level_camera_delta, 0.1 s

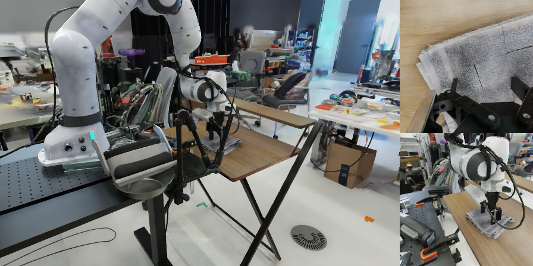R 83 480 1094, 3 100 0, -54 2 84, 88. Camera 493, 0 36 93, 100 0 0

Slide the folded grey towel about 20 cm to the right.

R512500452501497502500
